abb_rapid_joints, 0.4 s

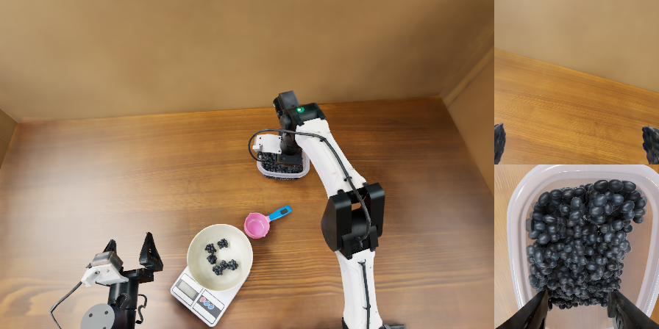R joints 13 136 127 -72 1 -70, 488 -140 105, 15 3 -99, 98 -14 14, 36. L joints 4 2 2 -5 2 -14, 246 259 195, 100 3 -8, 5 -97 25, 88. Camera 71 -4 865, 47 -2 -88, -7 -100 -1
T_ROB_R: MoveAbsJ [12.9,136.2,127.1,-72.1,0.6,-69.6], vmax, fine, tool0;
T_ROB_R: g_MoveTo 36.3;
T_ROB_L: MoveAbsJ [3.7,2.1,1.8,-4.6,1.8,-13.9], vmax, fine, tool0;
T_ROB_L: g_MoveTo 88.4;

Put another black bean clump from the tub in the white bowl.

T_ROB_R: MoveAbsJ [12.6,136.5,126.8,-71.5,0.1,-70.1], vmax, fine, tool0;
T_ROB_R: g_MoveTo 37.0;
